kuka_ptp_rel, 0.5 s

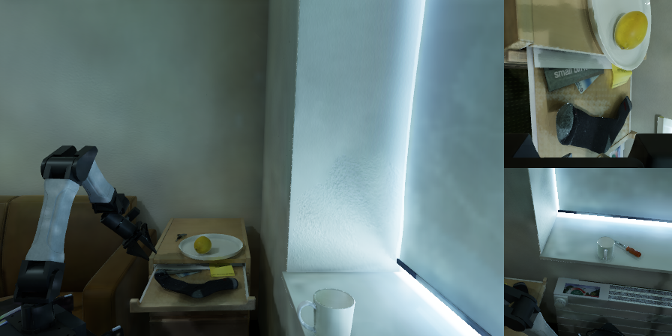R joints 33 118 72 -19 40 -21, 402 119 113, 62 -36 -70, 45 -56 70, 33. Camera -311 -813 568, 81 58 -14, 58 -81 1

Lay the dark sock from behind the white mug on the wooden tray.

PTP_REL {A1 0.64, A2 -2.63, A3 4.16, A4 -7.33, A5 0.24, A6 0.79}
